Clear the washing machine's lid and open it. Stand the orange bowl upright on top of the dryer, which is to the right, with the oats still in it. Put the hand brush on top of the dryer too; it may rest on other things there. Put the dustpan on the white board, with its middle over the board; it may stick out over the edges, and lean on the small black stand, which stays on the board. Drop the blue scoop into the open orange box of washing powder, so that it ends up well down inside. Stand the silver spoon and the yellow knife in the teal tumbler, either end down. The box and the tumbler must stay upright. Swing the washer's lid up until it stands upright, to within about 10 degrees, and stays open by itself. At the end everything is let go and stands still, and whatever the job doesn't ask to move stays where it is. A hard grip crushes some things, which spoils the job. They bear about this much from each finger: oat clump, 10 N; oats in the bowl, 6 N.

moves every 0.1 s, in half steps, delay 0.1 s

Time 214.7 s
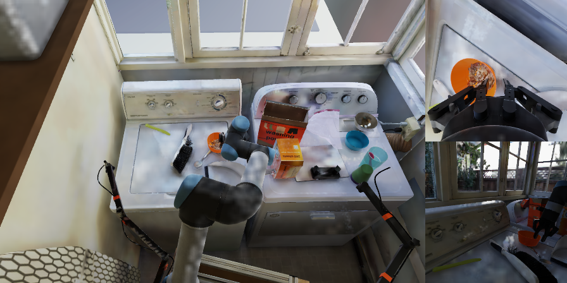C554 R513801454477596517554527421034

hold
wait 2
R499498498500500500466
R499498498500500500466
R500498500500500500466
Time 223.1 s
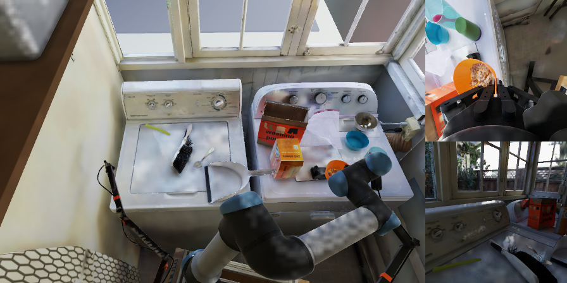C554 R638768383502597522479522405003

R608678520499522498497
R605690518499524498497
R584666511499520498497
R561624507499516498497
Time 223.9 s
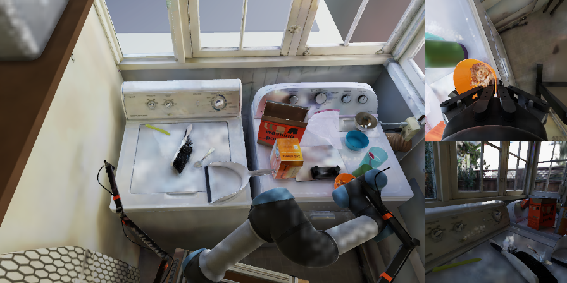C554 R655800386507597522466523409003

R506510500
R506506498
R504504498
hold
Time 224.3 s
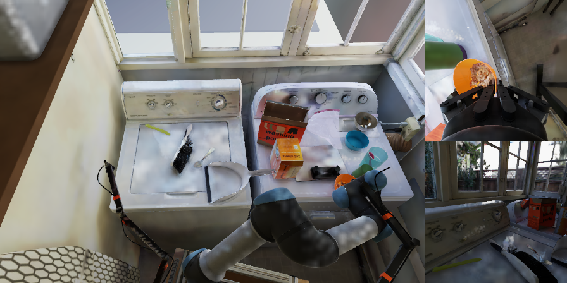C554 R656801386507597521466523409003

hold
hold
hold
hold
R498500501501500502540
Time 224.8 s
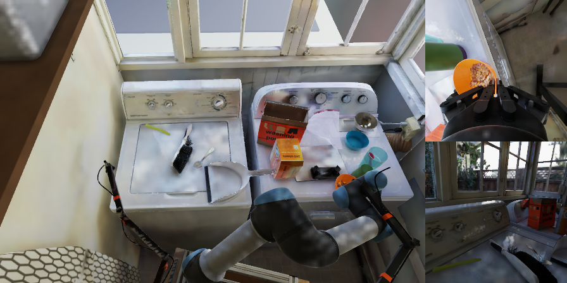C554 R656801386507597521466523409003

R498500501501500502540
R498500501501500502540
R498500501500500500540
R498500501500500500540
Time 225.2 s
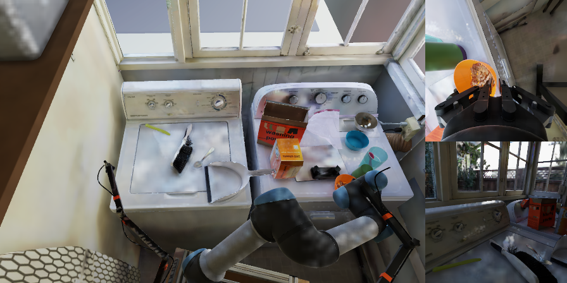C554 R656801386507597521466522409031

R500500500500500500529
R500500500500500500517
R500500500500500500516
hold
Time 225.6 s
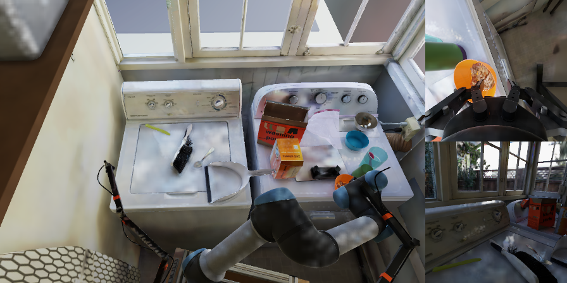C554 R656801386507597521466522409058

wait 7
R498480496
R497462493
R485430485498484501500
R473402477498466501500
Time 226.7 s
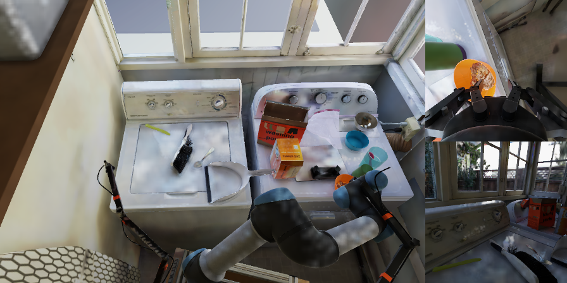C554 R656800385506598521466522409060

R475412480498468501500
R481432484500474500500
R488456492500484500500
R496472495501492497500
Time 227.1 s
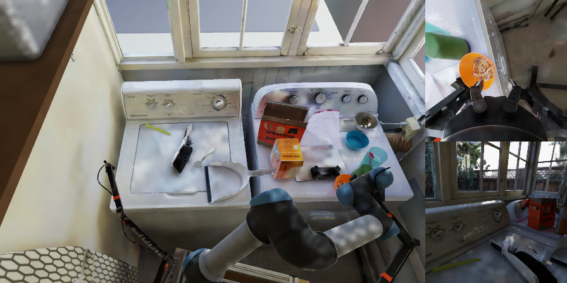C554 R653791383503598521477521405060

R499482498
R502486499
R502490499
R500494500
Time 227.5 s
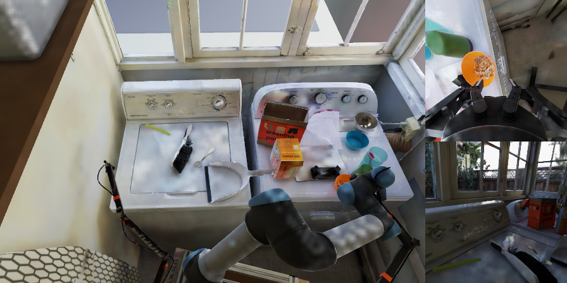C554 R653789383503598521479521405060

hold
hold
hold
R500504500
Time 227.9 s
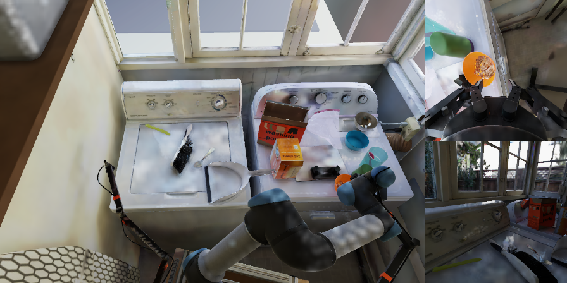C554 R653788383504598522479522405060

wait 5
R498502501
R493502503498494501500
R483500507497486499500
R471498510497478497500
R459496515494468496500
R446490520493458494500
R432486524492448492500
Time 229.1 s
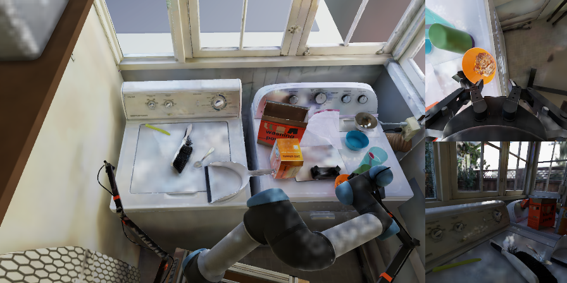C554 R650788384503598520487521403060

R421484528492438492500
R411482530492430490500
R400480530491422489500
R391480530489416489500
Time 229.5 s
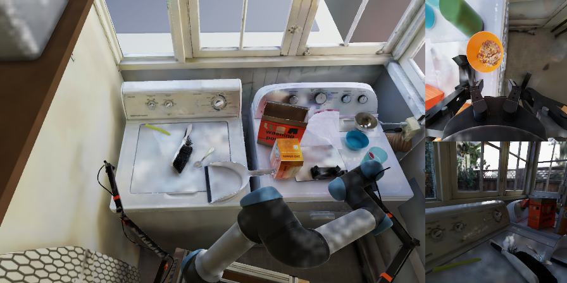C554 R640787387501598517515517403060

R384478528489410489500
R377478527489406489500
R372478525489400489500
R368478522489396489500
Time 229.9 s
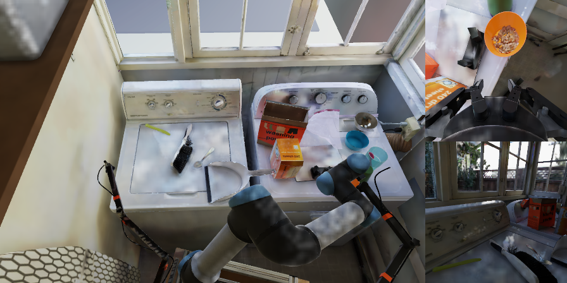C554 R628785390500599514546512412060

R365478519489394489500
R363480515487390490500
R362480511488390492500
R360480508488388492500
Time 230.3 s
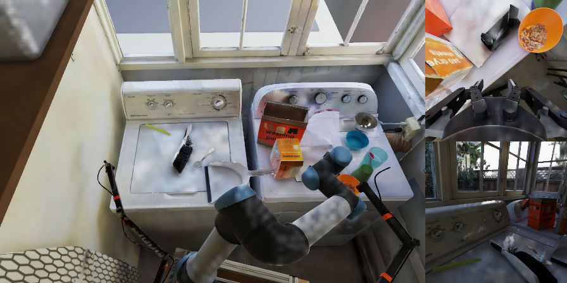C554 R613783392499600509580506440060

R361482503489388494500
R363482498489388494500
R368484494490390496500
R371486491488394496500
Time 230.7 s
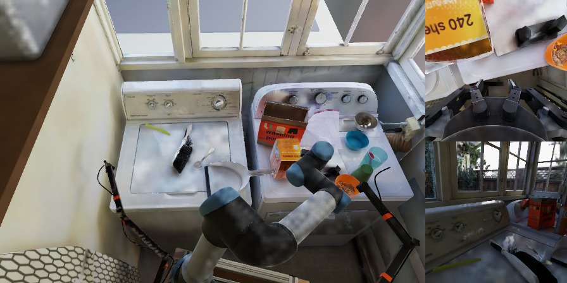C554 R595781393499600503599501488060

R376486488488396498500
R381488484488400498500
R389488483489406500500
R397490480491410499500
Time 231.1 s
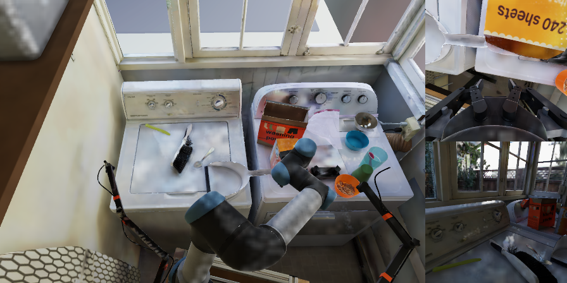C554 R580780392500600498595501530060

R405490481491418499500
R414492479491424499500
R423492480492432501500
R432494482492440501500
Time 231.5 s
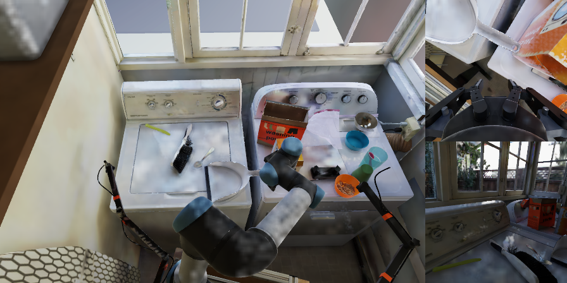C554 R571780390501600495582502557060

R444494484494450500500
R453494487496460500500
R466494490498472501500
R478496494498482501500
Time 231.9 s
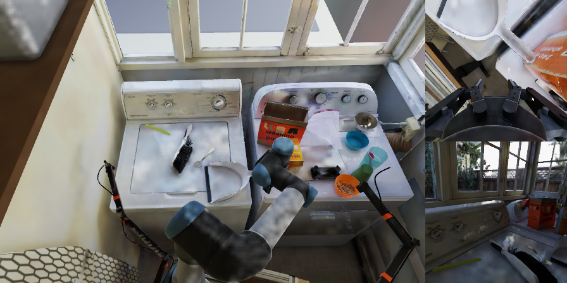C554 R564779388502600492567505574060

R486496497498490501500
R490496497500494500500
R493496499
R495496498
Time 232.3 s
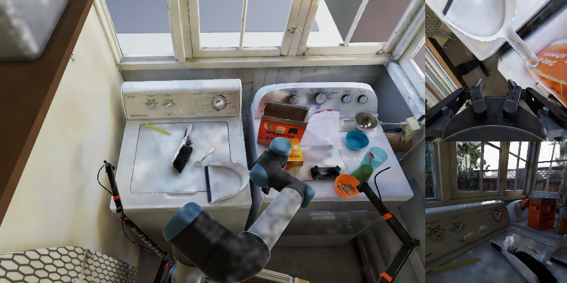C554 R562779387502600492564505577060

R497496499
hold
hold
hold
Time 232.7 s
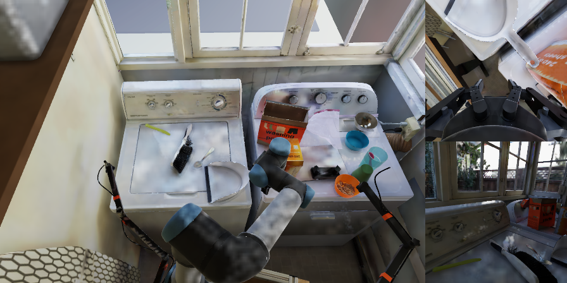C554 R562779387502600492563505577060

R499500507500496500500
R495504524500482500500
R485506547502462499500
R476508577504438498500
R466512601506420498500
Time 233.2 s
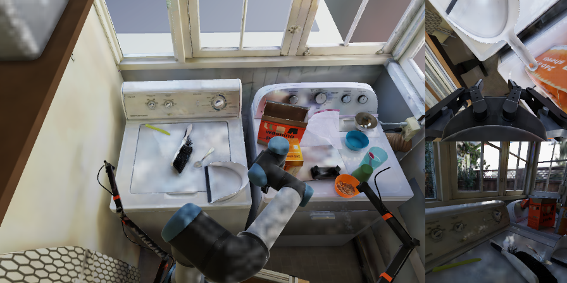C554 R560779390503600493555504583060

R456514618505406496500
R448516625505400496500
R444518622505402496500
R447516608505412496500
